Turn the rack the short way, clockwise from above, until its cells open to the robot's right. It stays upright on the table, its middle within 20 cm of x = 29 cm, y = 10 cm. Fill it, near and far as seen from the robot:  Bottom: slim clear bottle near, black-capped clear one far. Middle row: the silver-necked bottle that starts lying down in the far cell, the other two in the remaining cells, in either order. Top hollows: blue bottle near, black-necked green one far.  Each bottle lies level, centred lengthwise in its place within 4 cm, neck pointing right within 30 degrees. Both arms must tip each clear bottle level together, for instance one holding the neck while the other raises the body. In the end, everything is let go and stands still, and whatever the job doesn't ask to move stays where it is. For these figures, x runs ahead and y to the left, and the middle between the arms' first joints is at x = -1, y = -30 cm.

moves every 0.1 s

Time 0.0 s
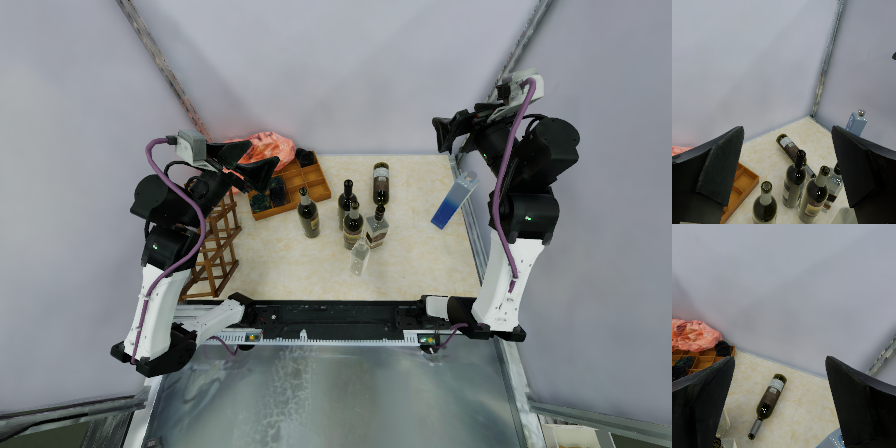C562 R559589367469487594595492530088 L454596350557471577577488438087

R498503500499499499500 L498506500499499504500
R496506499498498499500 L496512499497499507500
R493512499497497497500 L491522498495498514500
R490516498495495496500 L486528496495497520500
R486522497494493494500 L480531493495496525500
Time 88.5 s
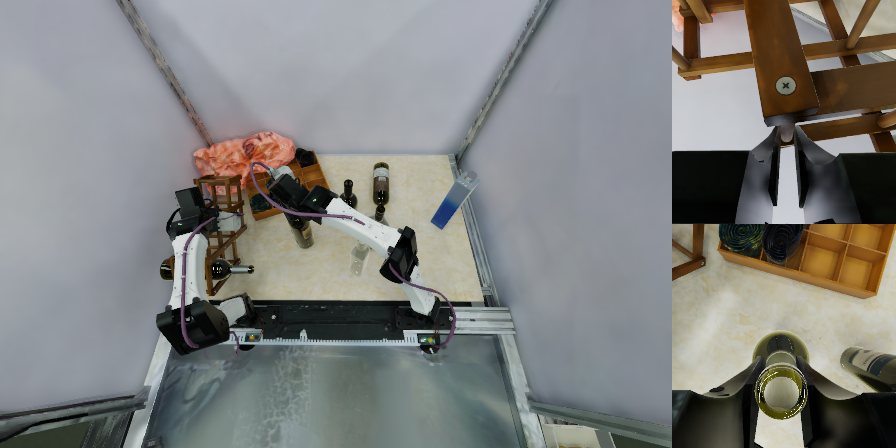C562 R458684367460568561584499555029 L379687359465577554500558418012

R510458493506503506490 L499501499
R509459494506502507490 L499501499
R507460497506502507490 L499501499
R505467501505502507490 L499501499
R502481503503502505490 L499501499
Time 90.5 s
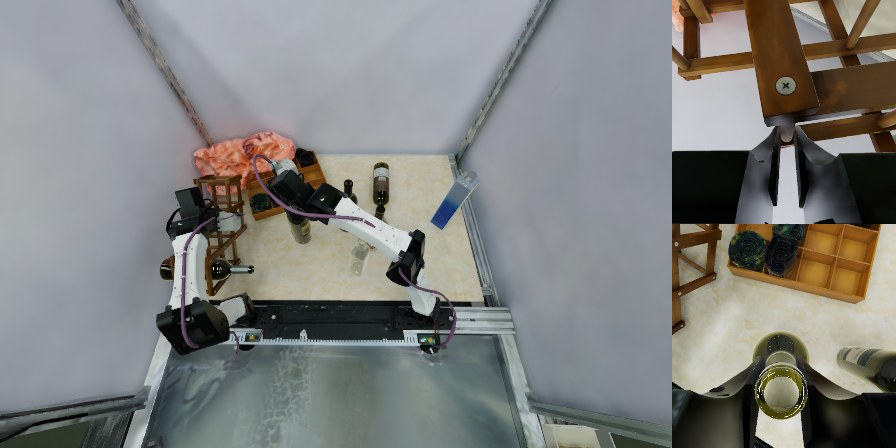C562 R460673365458563566585502553029 L379687359465577554500558418012

L499501499
L499501499
R499499500500502503490 L499501499
R498498500499504506490 L499501499
R497496500497508513490 L499501499
R497493500495511518490 L499501499
R500489498495511520490 L499501499
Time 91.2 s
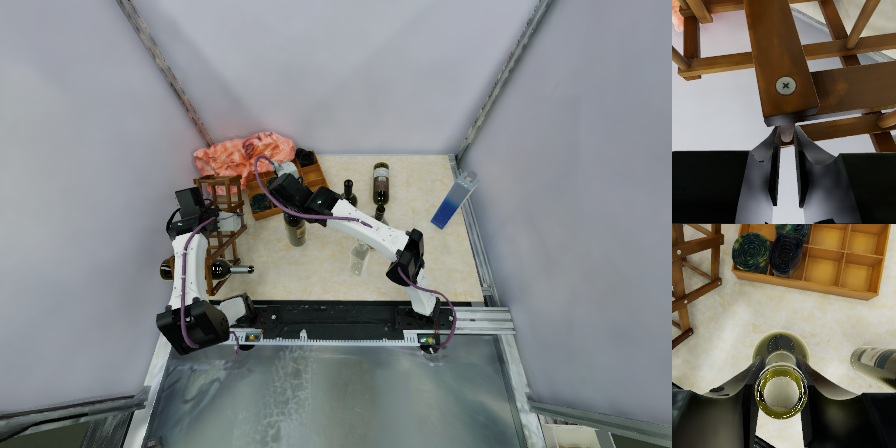C562 R457678365458563565588509547029 L379687359465577554500558418012

R502477497496511521490 L499501499
R504465498498510523490 L499501499
R505458500499510524490 L499501499
R506460500498512527490 L499501499
R508465499496514528490 L499501499
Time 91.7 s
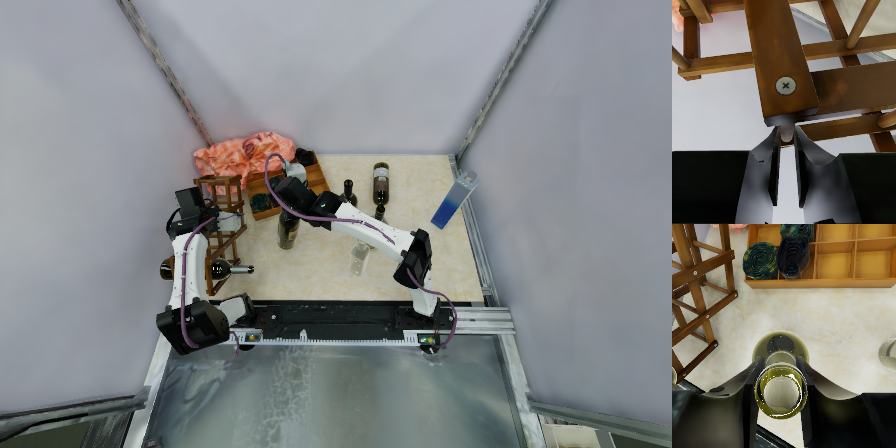C562 R457678365455559567589527536029 L379687359465577554500558418012

R508470499495515529490 L499501499
R508471498494515530490 L499501499
R507470499494516531490 L499501499
R506467500494516533490 L499501499
R506464501494517534490 L499501499
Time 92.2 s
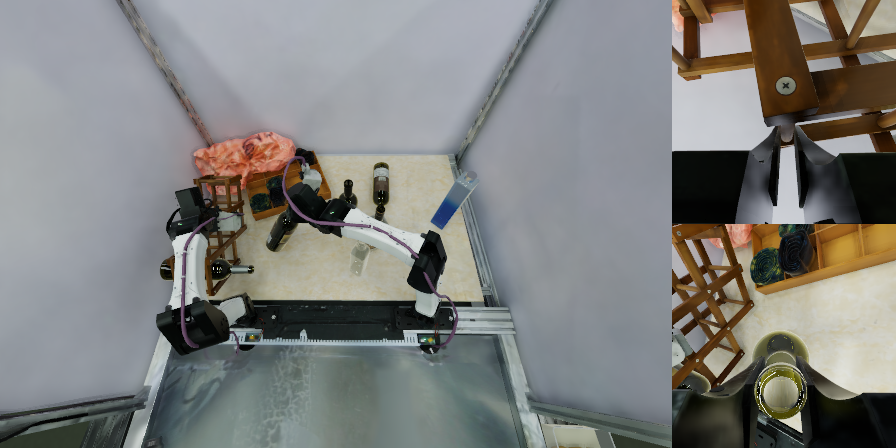C562 R459680363454556569586547520029 L379687359465577554500558418012

R505463501495517535490 L499501499
R506463501495517536490 L499502499
R506463502495517536490 L499501499
R506463502495517536490 L499501499
R506462503495517536490 L499501499
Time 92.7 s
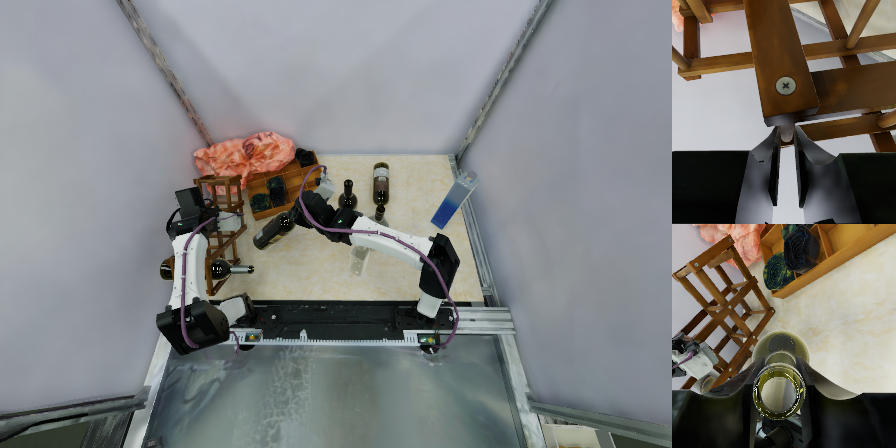C562 R461682361452551572572570499029 L379687359465577554500558418012

R506463502495517536490 L499501499
R506464501496516534490 L499501499
R505462502498512529490 L499501499
R503463501499511527490 L499501499
R503463501499509525490 L499501499
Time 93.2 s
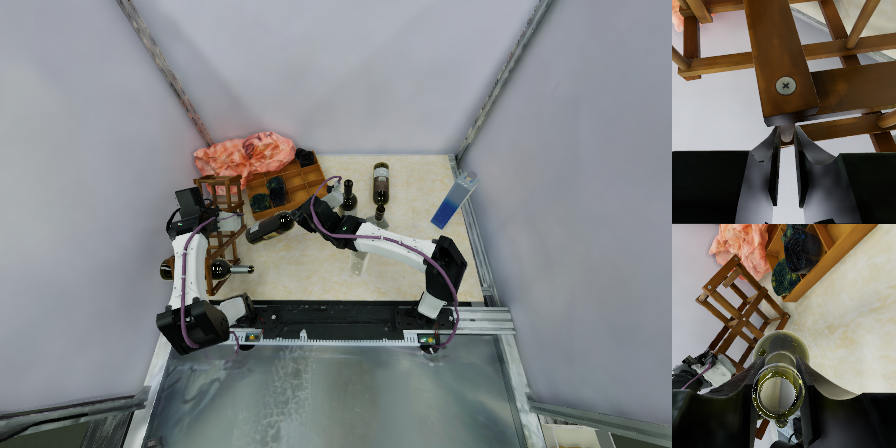C562 R462684361453547575557581484028 L379687359465577554500558418012

R503463500500508523490 L499501499
R504465500501507520490 L499501499
R503465499502506519490 L499501499
R503464500503505518490 L499501499
R502463500503504517490 L499501499
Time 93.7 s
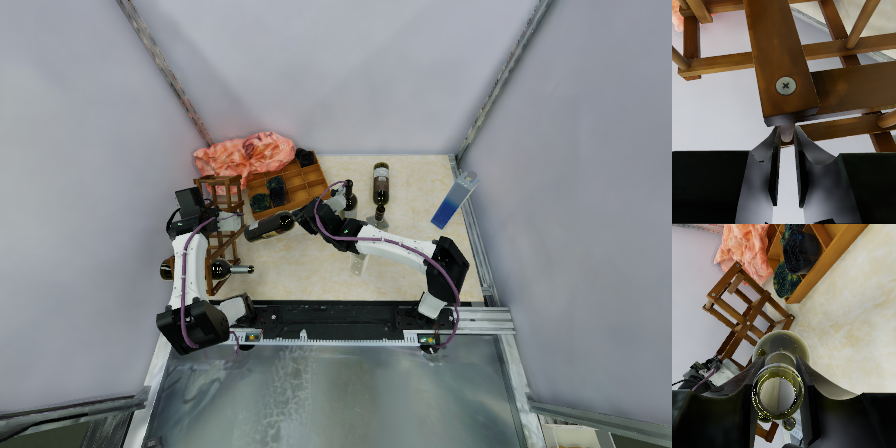C562 R463686360454547576551583480028 L379687359465577554500558418012

R501462500503504516490 L499501499
R501461500504504516490 L499501499
R501461500504503515490 L499501499
R501462500504503514490 L499501499
R499468500503502512490 L499501499
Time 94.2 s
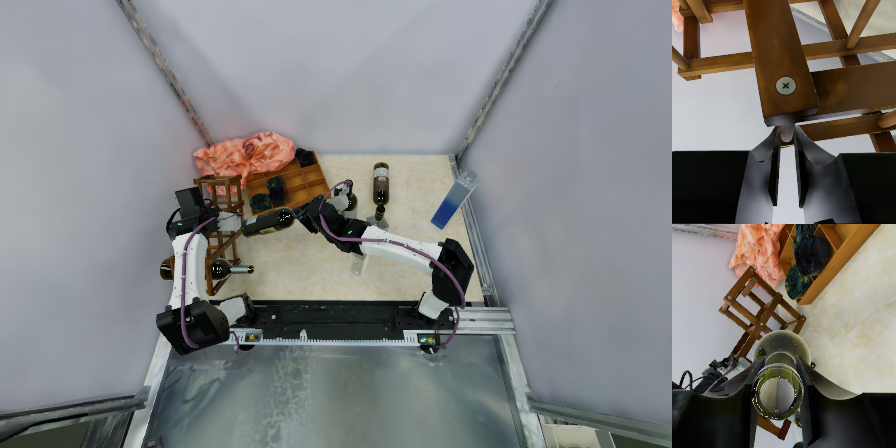C562 R464679361452541578543588480028 L379687359465577554500558418012

R497480500502501508490 L499501499
R496495500501500503490 L499501499
R497506499 L499501499
R498511499499499497490 L499501499
R498511499499499496490 L499501499
R499511500499499496490 L499501499
R499511500499499497490 L499501499
R499511500499499497490 L499501499
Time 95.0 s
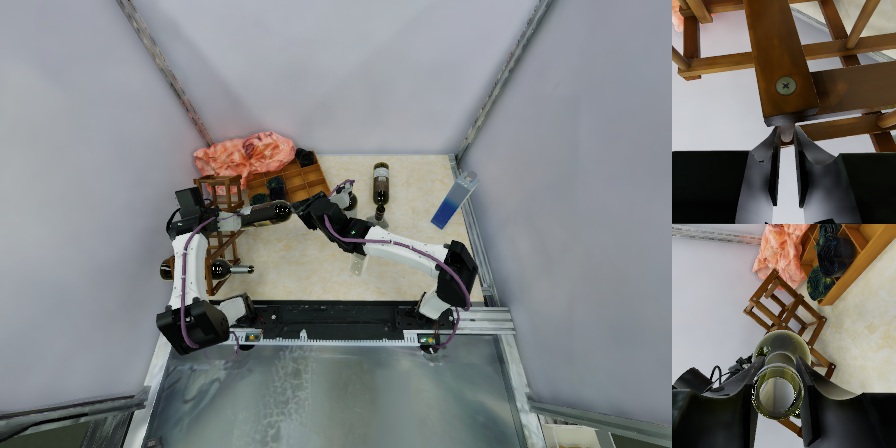C562 R463673361451535579536592482028 L379687359465577554500558418012

R499510500499499497490 L499501499
R498509500499499497490 L499501499
R498508500 L499501499
R498507500 L499502499
R499504500 L499501499
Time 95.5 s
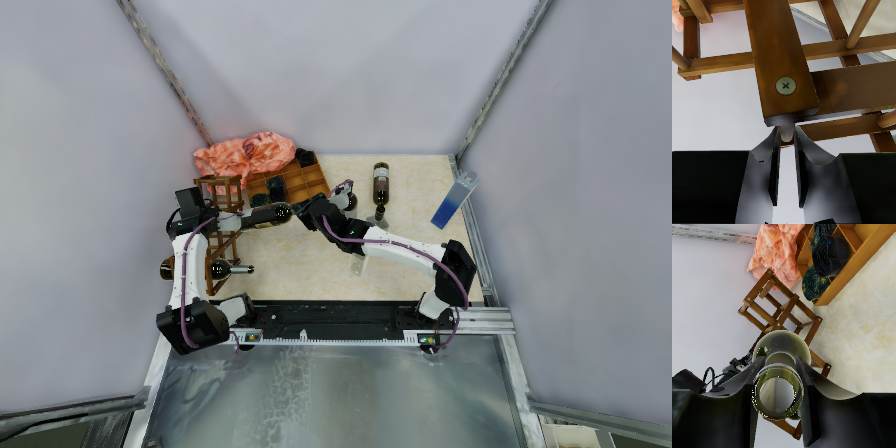C562 R463676361451537579538591481028 L379687359465577554500558418012

L499501499
L499502499
R500498499 L499501499
R500497500 L499501499
R500497500 L499501499
R500497500 L499501499
R500497500 L499501499
R500497500 L499502499
R500497500 L499502499
R500497500 L499501499
R500497500 L499501499
R494501500500499500490 L499501499
R488505500500499499490 L499501499
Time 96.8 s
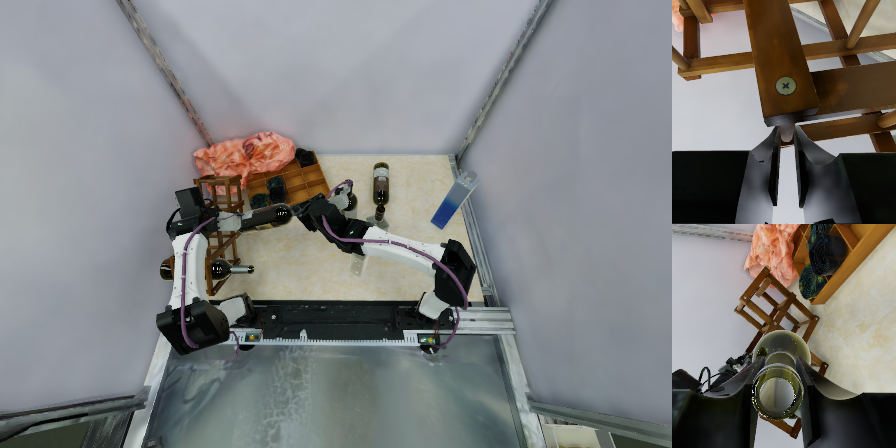C562 R463677361451538578539590481028 L379687359465577554500558418012

R482510499499498498490 L499501499
R477513498499497497490 L499501499
R477512498499497497490 L499501499
R479508499500498498490 L499501499
R483501501 L499501499
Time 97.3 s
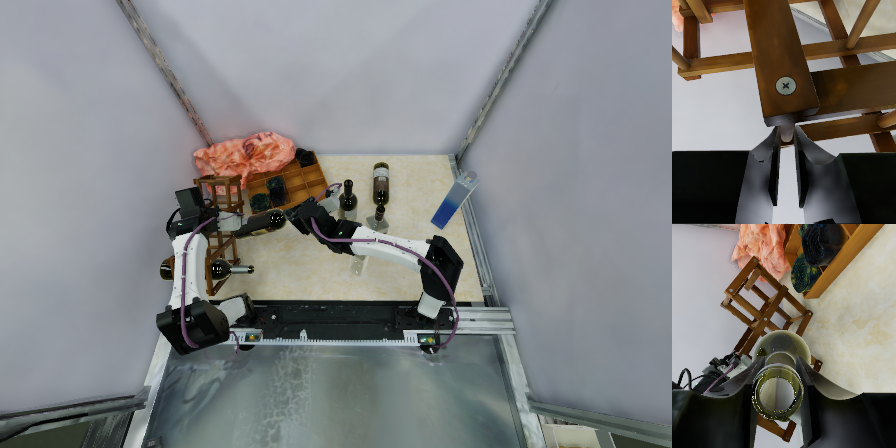C562 R456683360450542576543588480028 L379687359465577554500558418012

R485495503 L499501499
R488491505502500502490 L499501499
R489488507502500503490 L499501499
R490488506502500503490 L499501499
R490486505502500503490 L499501499
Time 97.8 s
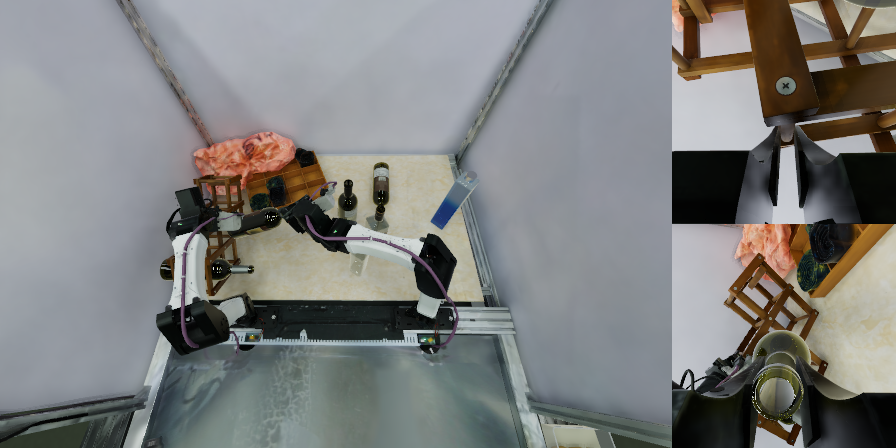C562 R452681361449541576542589481028 L379687359465577554500558418012

R490485503502500503490 L499502499
R490485500502499503490 L499501499
R490487498502499503490 L499501499
R489490495502498503490 L499502499
R486490497502499504490 L499501499
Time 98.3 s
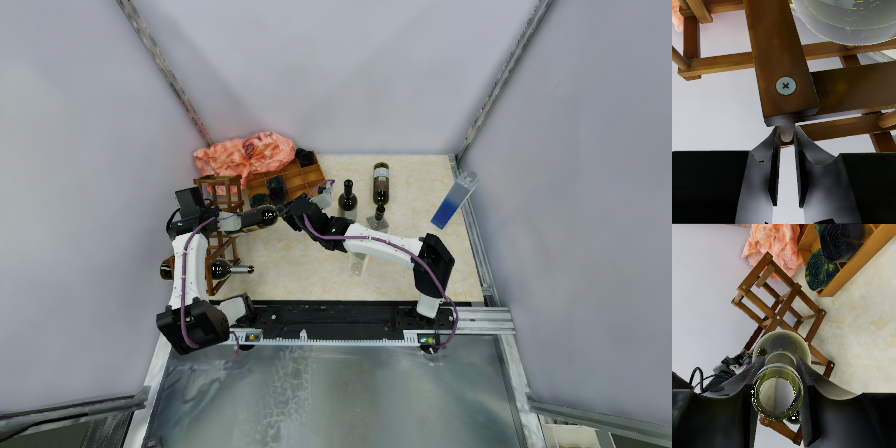C562 R451679361448539576541589482028 L379687359465577554500558418012

R483488497502499505490 L499501499
R477491499502499507490 L499501499
R472493500502499509490 L499501499
R470499500502499512490 L499501499
R470502502501499515490 L499501499
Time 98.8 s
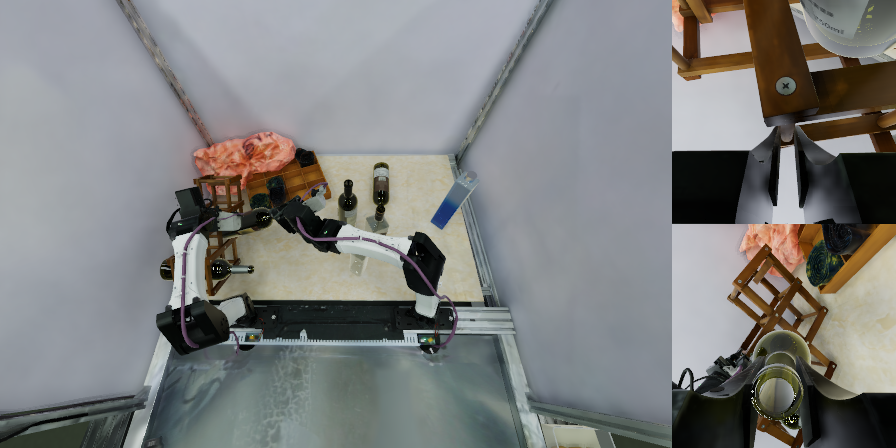C562 R445682361447538576540590483029 L379687359465577554500558418012

R478506501501499518490 L499501499
R483510500500499520490 L499502498
R487512499500499522490 L500502498
R491511499500499522490 L500501498
R493508500500499522490 L500501498
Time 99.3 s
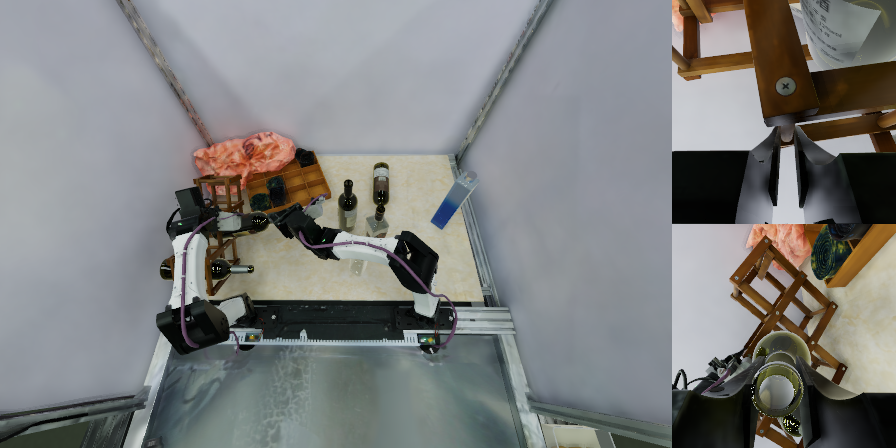C562 R441690361442531575527595483028 L378687359465577554500558418012

R495506501500499522490 L500501498
R495507502500499522490 L500501498
R496508503500500522490 L500501498
R496511502500499521490 L500502498
R496513501500499520490 L500502498
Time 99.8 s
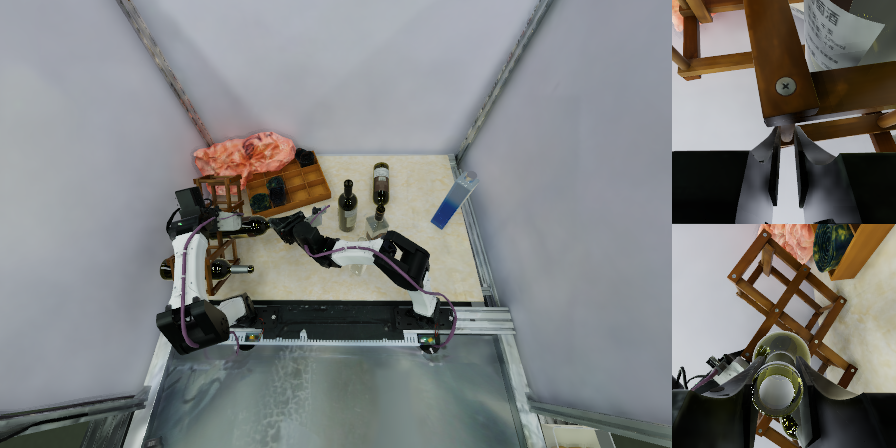C562 R439698360438521575512598483028 L378687359465577554500558418012

R497519501499499517490 L500501498
R497525501499499514490 L500501498
R494533501498499510490 L500501498
R491540500497499506490 L500501498
R491539499497499502490 L500501498
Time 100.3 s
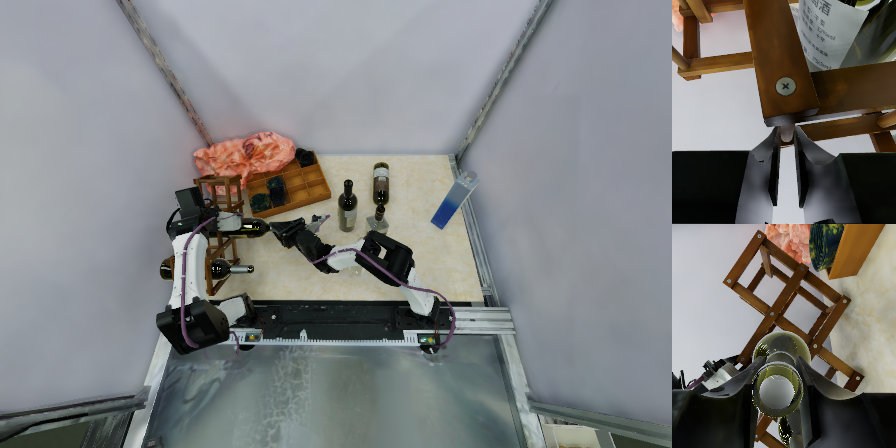C562 R436707362436512576496598482028 L378687359465577554500558418012

R487534499497499499490 L500501498
R482532499498499495490 L500501498
R480530498498499494490 L500501498
R480528497498499493490 L500502498
R482528497498500491490 L500502498
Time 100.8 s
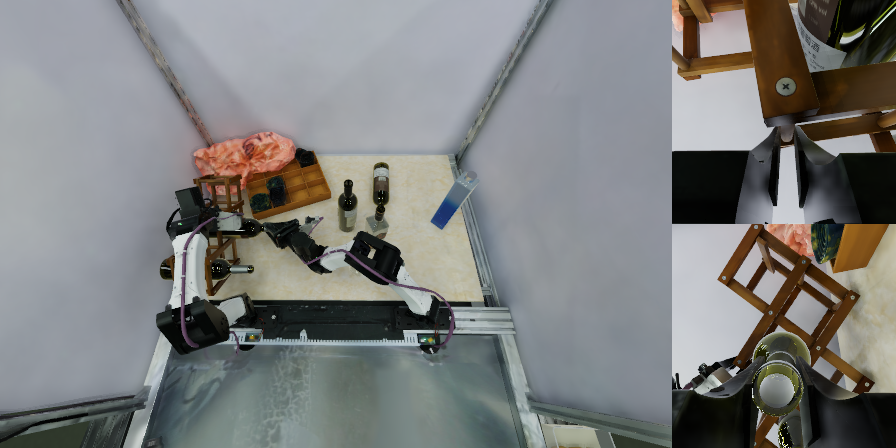C562 R429709363434508575491598482028 L378687359465577554500558418012

R483529496497500490490 L500502498
R479528496497500489490 L500501498
R476527497497501488490 L500502498
R469510497498501491490 L500501498
R464494497500501495490 L500501498
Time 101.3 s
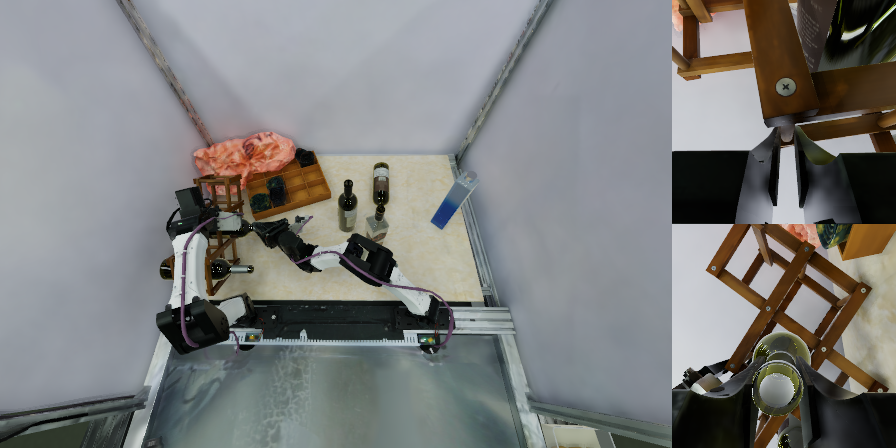C562 R419707362434510575493598481028 L378687360465577554500558418012

R468490498500501497490 L500502498
R472488499501501499490 L500502498
R484492500 L501501498
R492494501 L501501499
R498495501 L501501499
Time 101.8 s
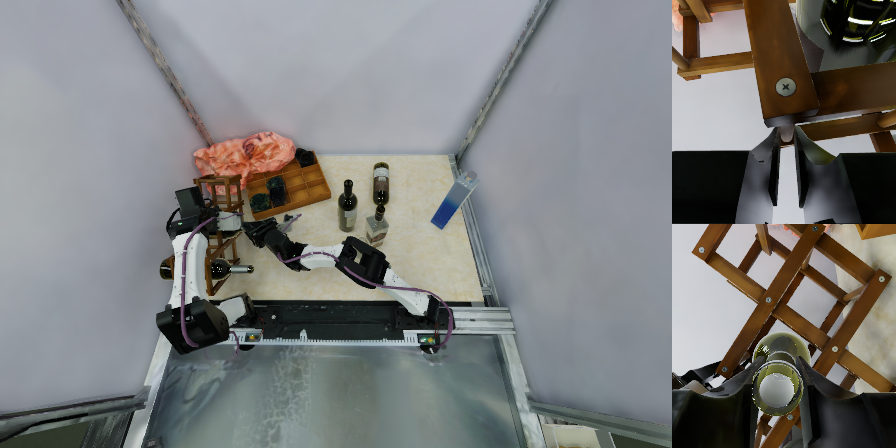C562 R411706362434512574496598481028 L378687360465577554500558418012

R499495501
R499494501
R498494501
R498494501
R499494500
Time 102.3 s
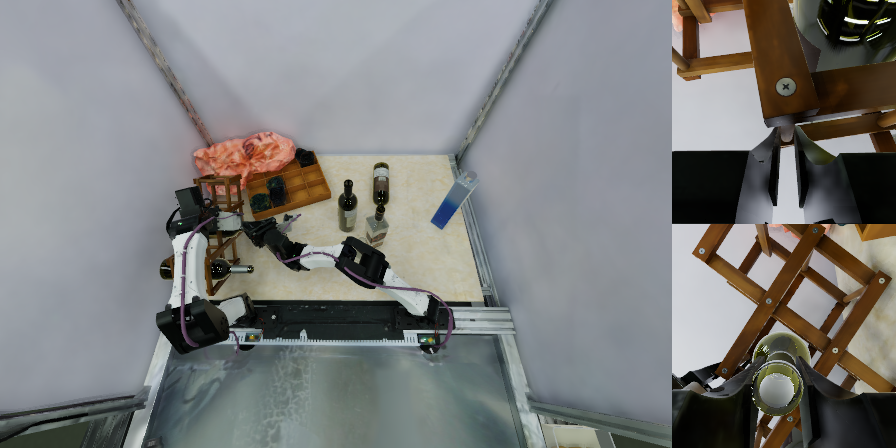C562 R411705362435512575496598481028 L378687360465577554500557418012

R500495500
R500496500
R500496501
R500496501
R500496501
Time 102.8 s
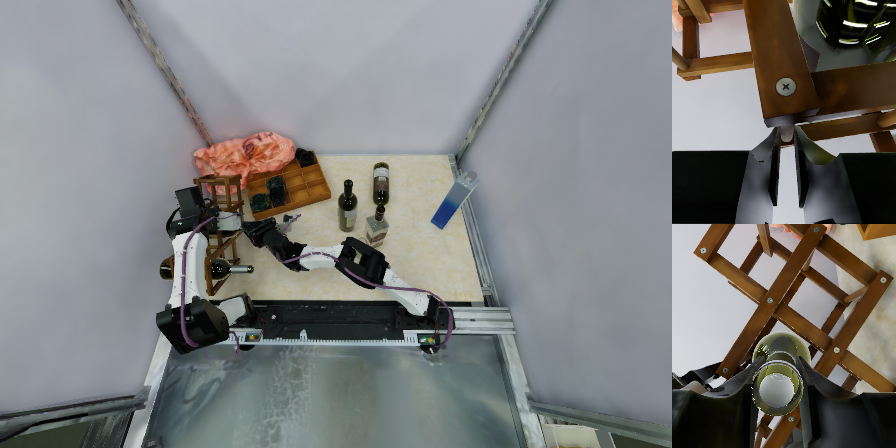C562 R411705362435511575496598481028 L378687360465577554500557418012

R500497501
R500497501
R500496501
R500497501
R500497500
R500498500
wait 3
R499503500
R498507500
R496510500
